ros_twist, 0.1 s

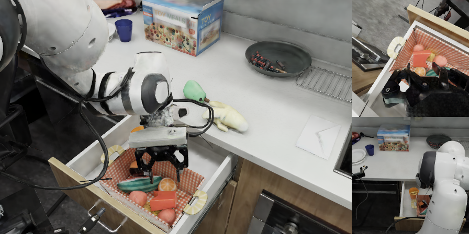R 497 13 150, -16 -37 -92, -78 62 -11, 71. Camera 222 -388 811, 46 59 -66, 79 -61 0

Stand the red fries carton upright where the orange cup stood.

twist: {linear: {x: -0.015, y: -0.015, z: -0.057}, angular: {x: -0.07, y: -0.03, z: 0.00}}
gripper: {position: 0.071}
